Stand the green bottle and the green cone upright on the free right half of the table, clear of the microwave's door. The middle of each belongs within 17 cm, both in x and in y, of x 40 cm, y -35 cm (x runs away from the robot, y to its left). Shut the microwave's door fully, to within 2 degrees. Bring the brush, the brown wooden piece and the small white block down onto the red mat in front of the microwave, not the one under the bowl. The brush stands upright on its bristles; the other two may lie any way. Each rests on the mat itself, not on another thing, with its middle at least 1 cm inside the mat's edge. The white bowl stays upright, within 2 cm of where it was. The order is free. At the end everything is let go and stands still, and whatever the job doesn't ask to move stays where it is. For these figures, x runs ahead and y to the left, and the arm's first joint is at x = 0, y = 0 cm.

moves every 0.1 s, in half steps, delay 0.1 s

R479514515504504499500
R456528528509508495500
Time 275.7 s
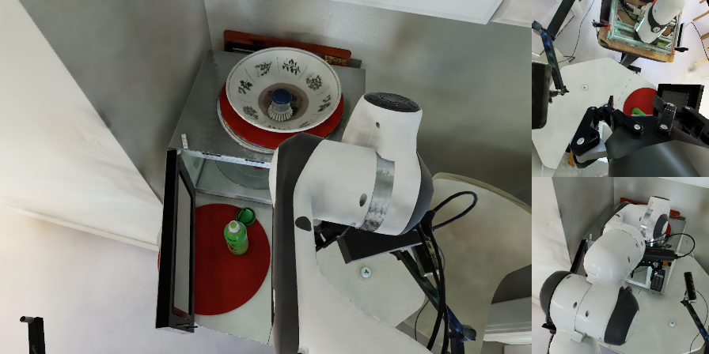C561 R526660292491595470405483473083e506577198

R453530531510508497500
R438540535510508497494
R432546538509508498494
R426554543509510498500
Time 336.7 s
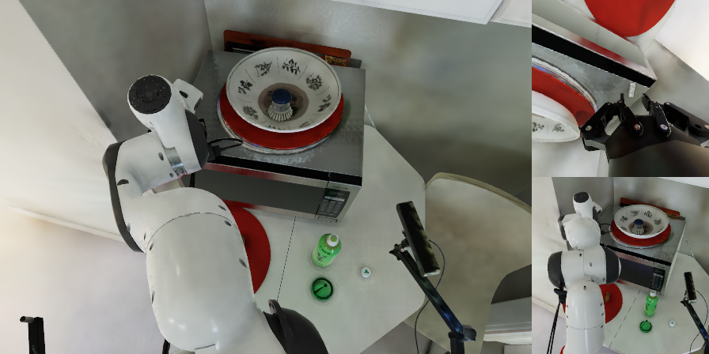C561 R439677380490590542403501474040e486599242

R492500506
R492496506
R494496508
R494496508
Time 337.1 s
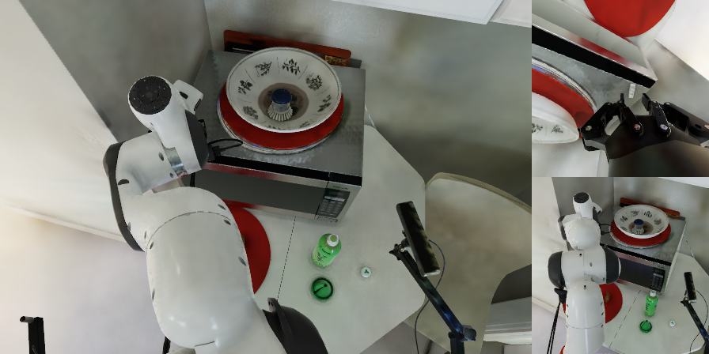C561 R439678380490590541403501474040e486599243

R495498507
R495500504
hold
hold
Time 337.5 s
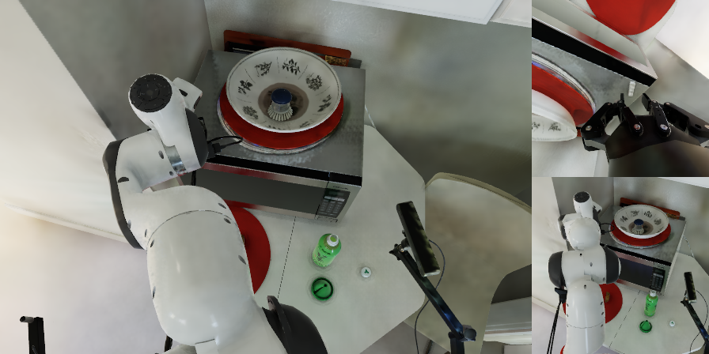C561 R438677381489590542404501472040e485600244

hold
hold
hold
hold
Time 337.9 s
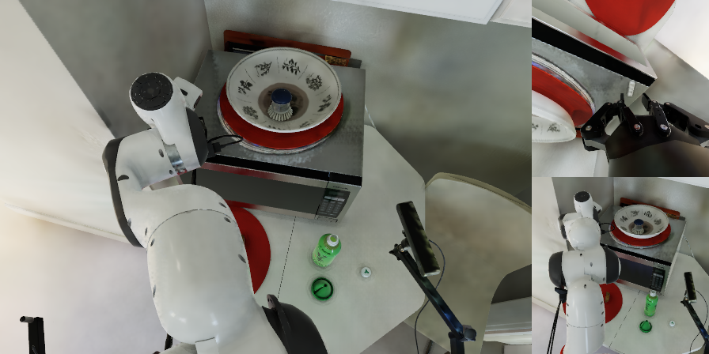C561 R438677381488590541404500472040e485600244

hold
R500512500498502501500
R498522504
R498528507500504500500
R496530508
R496522511
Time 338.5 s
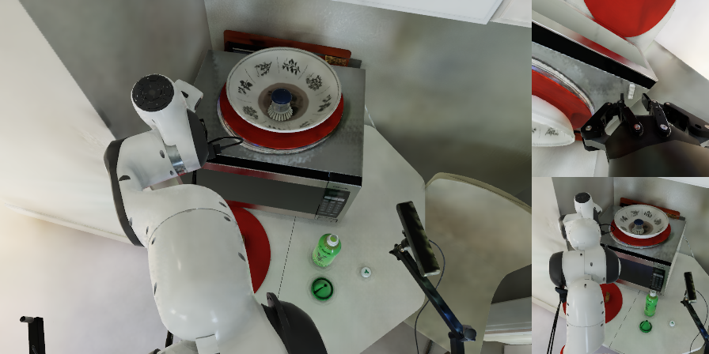C561 R438680381488591540404500472040e485601245

R496516514
R494514515504506502500
R494514515504506502500
R494516515506506501500
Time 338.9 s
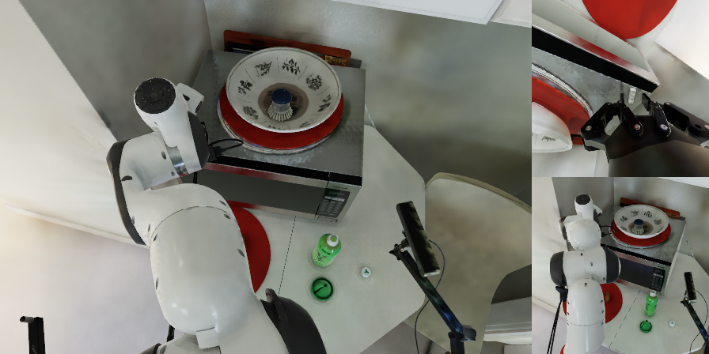C561 R438683381488592538404500472040e485602246

R494512515506506501500
R494508515506506501500
R496502514506504501500
R496500511506504501500
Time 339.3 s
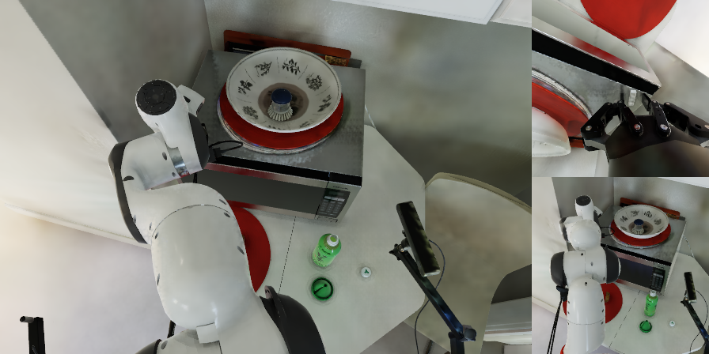C561 R438685382488592538404499473040e485603247

R496500511506504501500
R498500510506504501460
R498500510504504499460
R499502506504502499462
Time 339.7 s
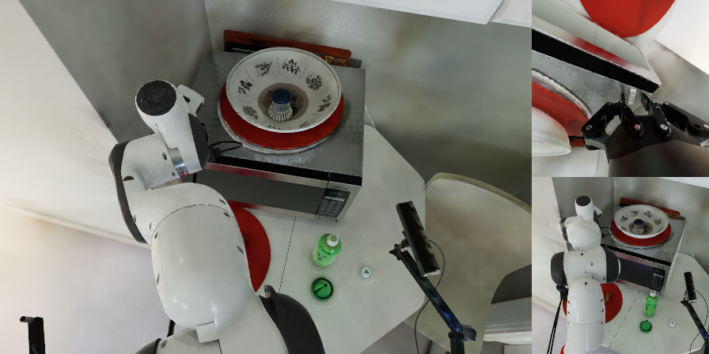C561 R437685383488591539404499474033e484603247

R500502503503502497472
R501504502503500497482
R504504499500500497489
R503504497499500498489
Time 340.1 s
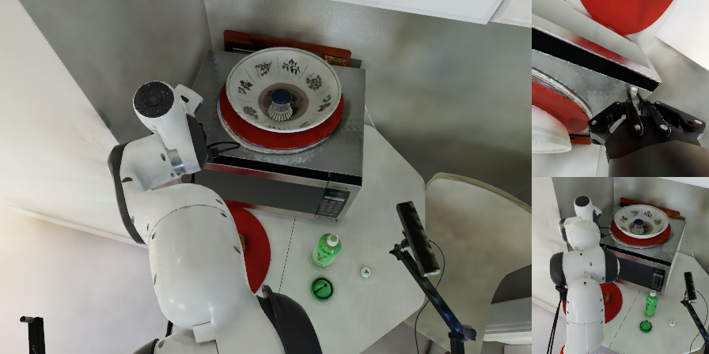C561 R437684383489590541403499475011e484604247

R505504496499500498489
R505504496
R505504496
R505504496
R505504496
R505504496
R505504496
R505504496
R505504496
R505504496
R503504497
R503504497
R503504497
R502470496
R499434496
R498410463
R495390431500498500490
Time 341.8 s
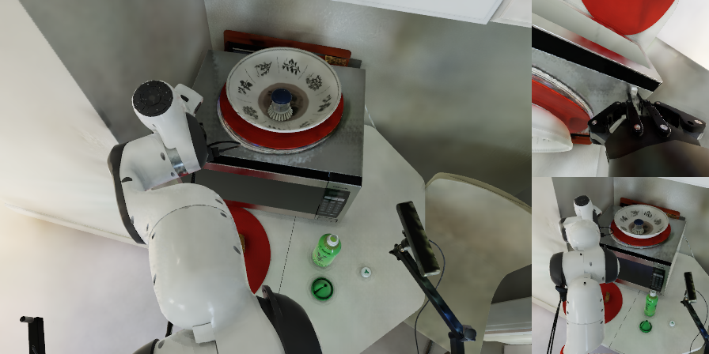C561 R438682383490591541403500475011e484602245

R492418405
R491456385498494501490
R492494377
R493520384500494503490
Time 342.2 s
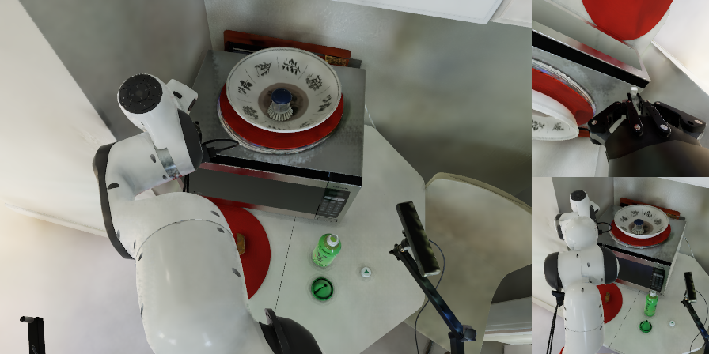C561 R437675374490591540404501474011e485596239

R492532393504496505490
R491536395504496505490
R490518422504496505490
R490520431505496503490
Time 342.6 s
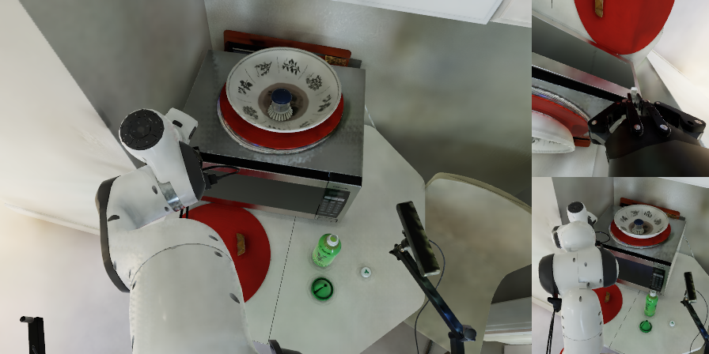C561 R437683360490592538404501472011e487590231

R489524436507496505490
R488536435507496505490
R485550437505496503490
R484556443505496503490
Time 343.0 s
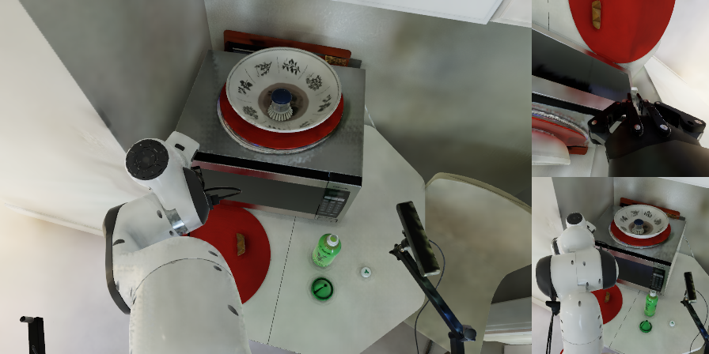C561 R437694351489592538405500470011e487588228

R484558449505496503490
R486532467505496503490
R485536479507498505490
R483544488508498504490
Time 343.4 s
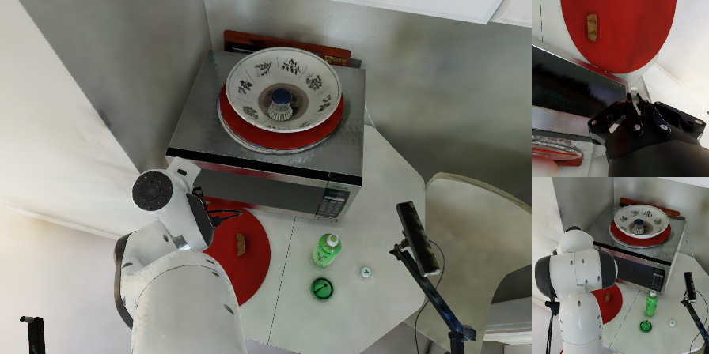C561 R437703344488592537405500468011e486588228

R481560490508496504490
R481544495505498503490
R479550499505498503490
R478552502505498503490
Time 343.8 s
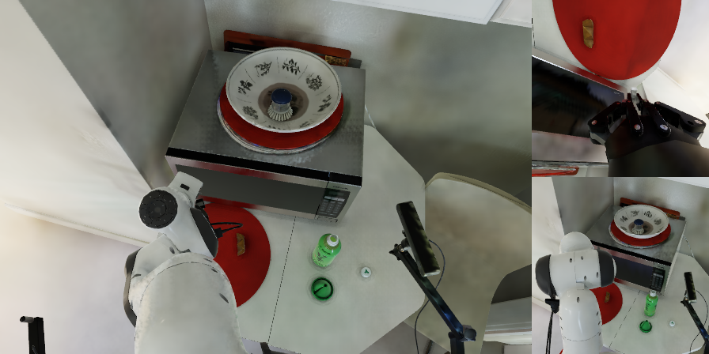C561 R437714340488592537406501467011e485590231

R477564501507496505490
R478546505507498505490
R478552505507498505490
R479554507507498505490
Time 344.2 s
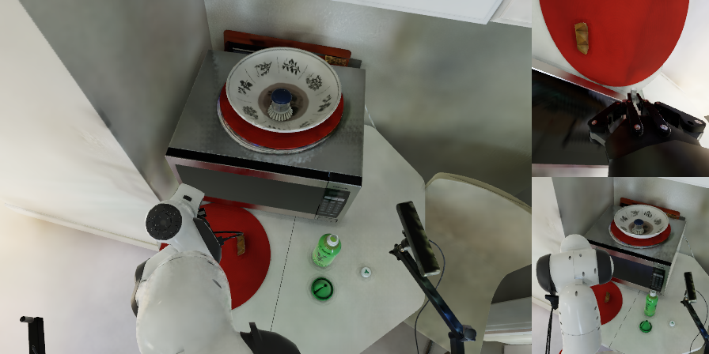C561 R436725338487592537406501466011e481595236

R477564506505496503490
R479546509505498503490
R479552512505498503490
R479556515507498505490
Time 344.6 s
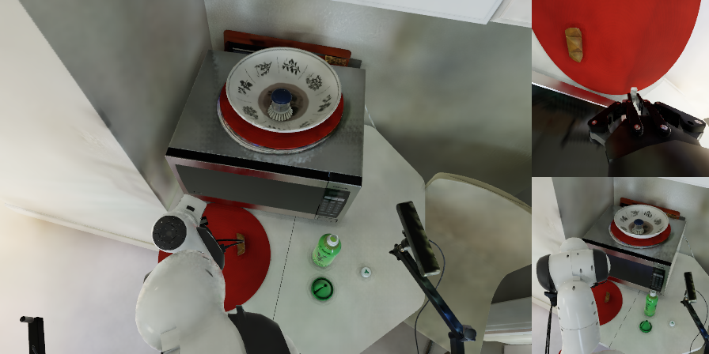C561 R435736336487592537406501465011e478600241

R476564518507498505490
R477548522507498505490
R476546525507498505490
R476540528508500504490
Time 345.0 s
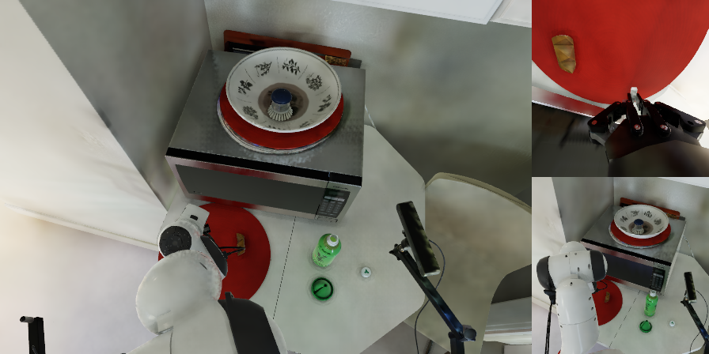C561 R435746334486592536407500464011e474606245

R477536529508500504490
R476532528508500504490
R476524528507500505490
R477516529507502505490
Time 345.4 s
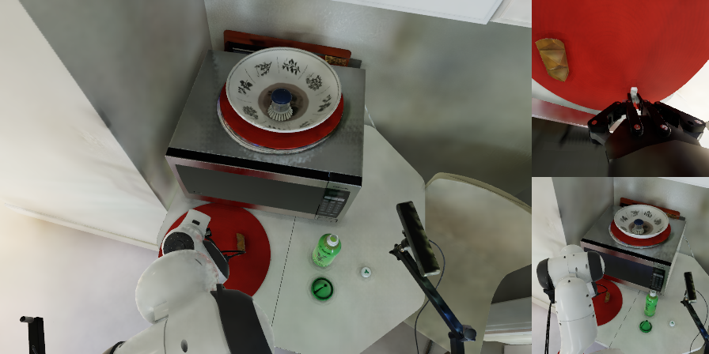C561 R435754334486592537407501463011e471611248

R477510529507502505490
R479506528507502505490
R479504528507502505490
R479504528507502505490
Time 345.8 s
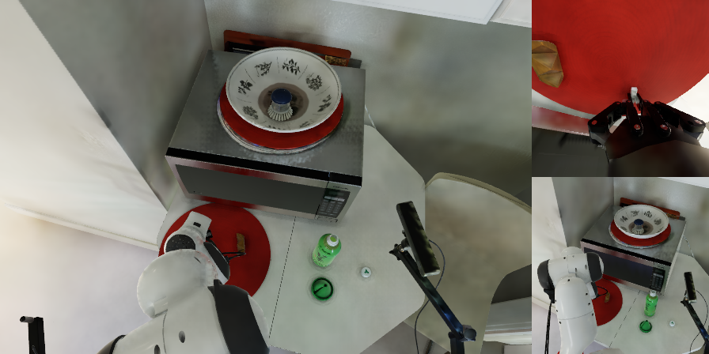C561 R435758334486592537407501463011e469614250

R479504528507502505490
R479500525505502503490
R479500522505502503490
R481500521
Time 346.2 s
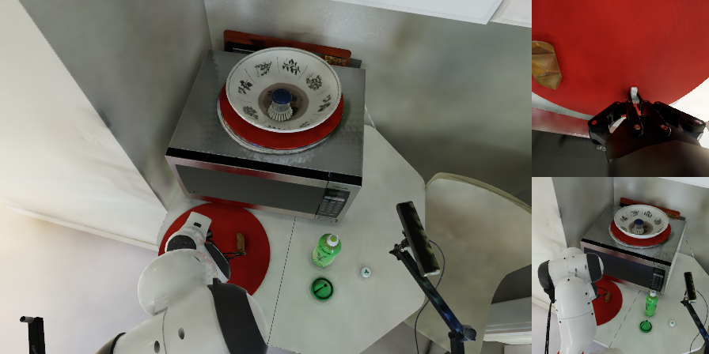C561 R435759335486592538407501463011e469616251

R481498521
R483498520
R483498520
R483498517
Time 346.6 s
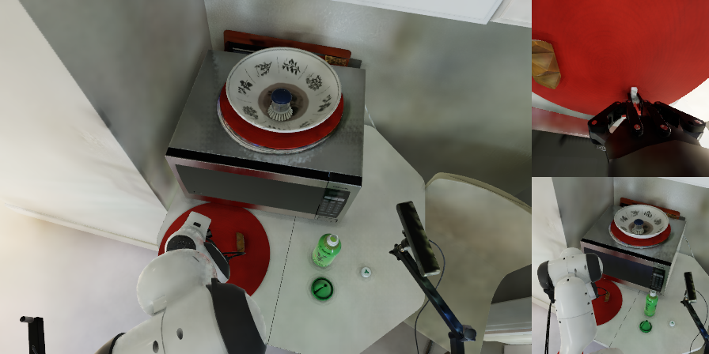C561 R434759336486591538407501463011e468616251

R487498513
R494498508
hold
hold
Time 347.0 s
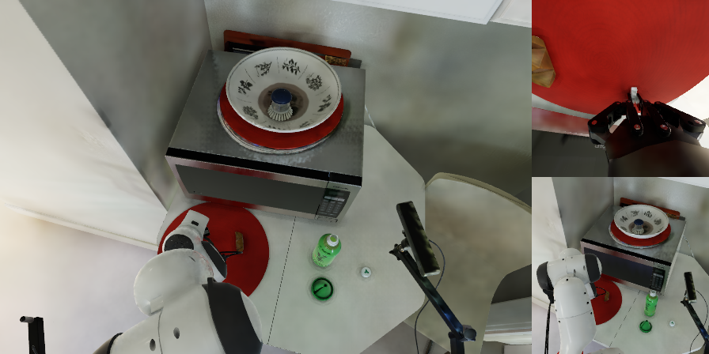C561 R432759338485591540407500464011e467617251

hold
hold
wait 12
R500498497498500501521
R500498497498500501521
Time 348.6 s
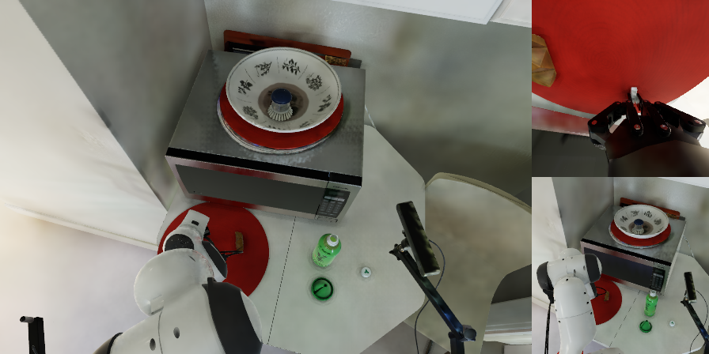C561 R432759338485591540407500464011e467618251

R500498497498500501520
R497498497498500501511
R496496498
R496496498
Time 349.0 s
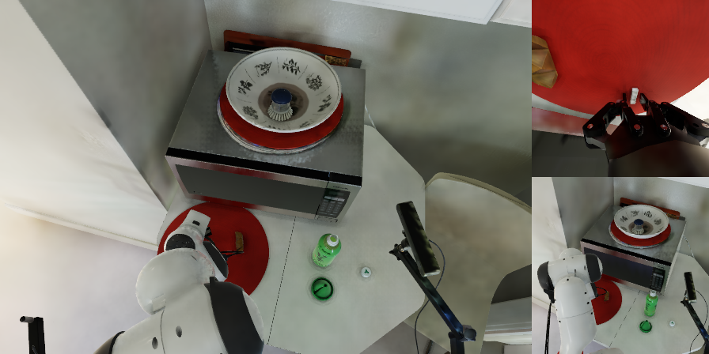C561 R433760338485591539407500464032e468618252

R497496500
R500496500
hold
hold
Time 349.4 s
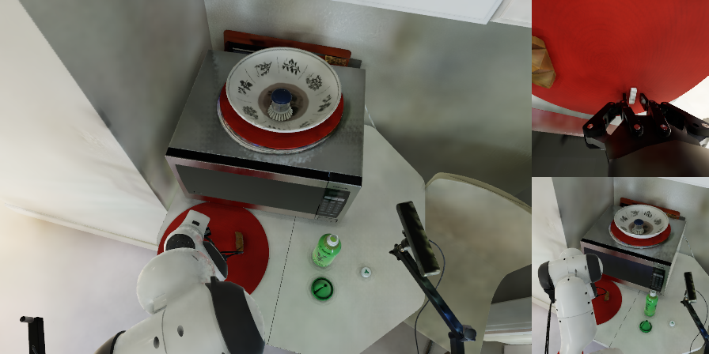C561 R432760338484591539407499464032e468617252

hold
hold
R503466497
R504432499
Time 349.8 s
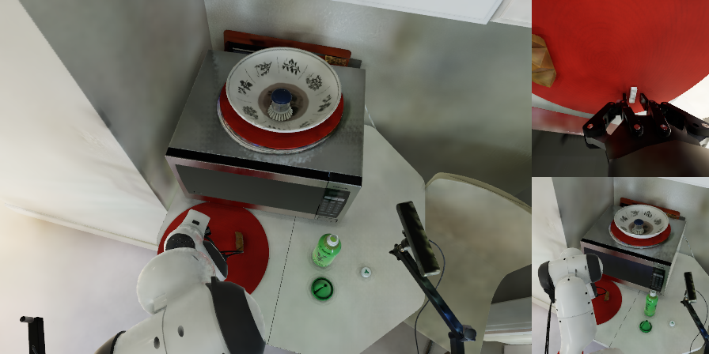C561 R432759338484590540407499464032e469616251

R517388502
R528358503499504498500
R545344504499508498506
R557342503497510497506
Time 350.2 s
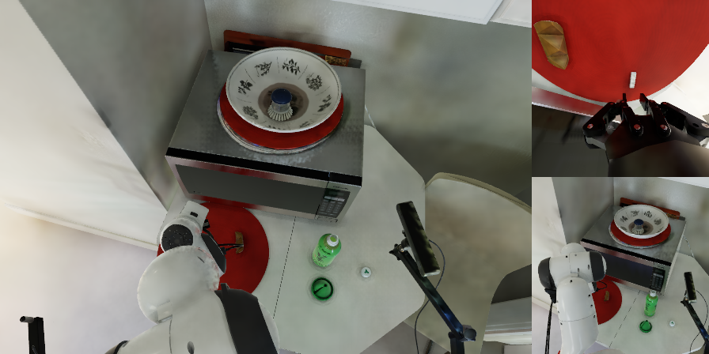C561 R434745340484590540406499465032e474608247

R565348501497510497509
R568354501497510497500
R571358504499510498507
R572362505497512500500
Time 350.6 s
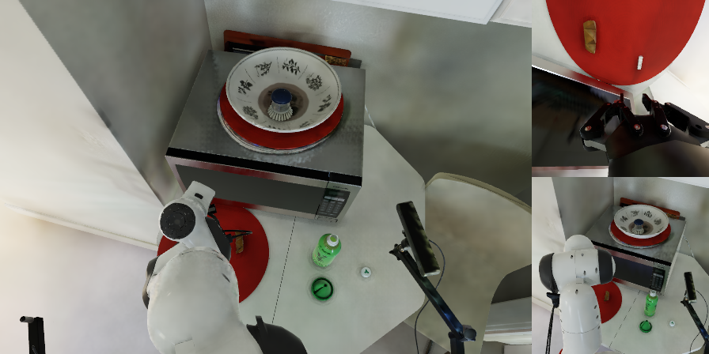C561 R443722343487590541405500470042e484594236

R573364510498512501506
R572366515498514501500
R573370523498514501508
R574372530498514501500
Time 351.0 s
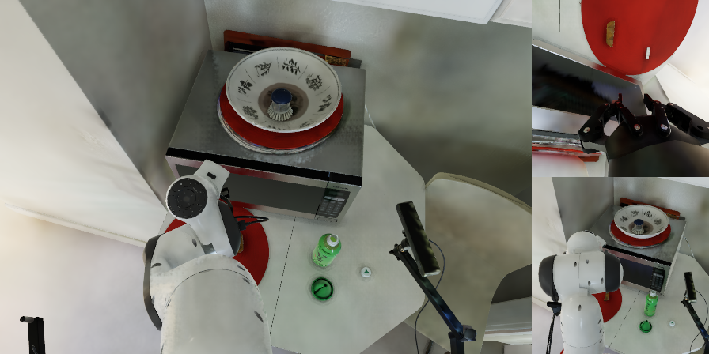C561 R455701346490590542403501475049e491586225

R574374543497514503508
R573376554498514504500
R574380568500514503507
R575386578500514503500
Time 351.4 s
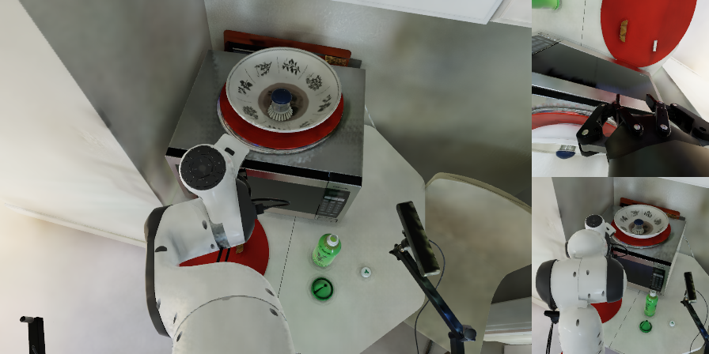C561 R467682350493591542402501482057e495582217

R577394590500516503509
R577398597498516504505
R578406610498516504508
R577414621500514503500
